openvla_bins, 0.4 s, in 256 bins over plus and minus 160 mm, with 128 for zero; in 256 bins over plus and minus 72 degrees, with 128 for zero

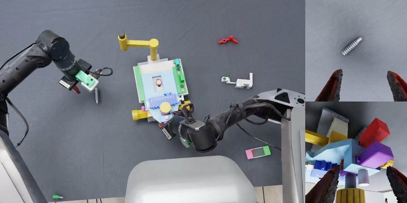R 51 58 913, -36 -14 92, -75 62 -20, 55. L -245 -59 938, 12 43 90, -59 76 -28, 55. Camera 1035, 0 -26 -97

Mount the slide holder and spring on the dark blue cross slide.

131 130 120 128 128 128 142 128 128 128 128 128 128 143
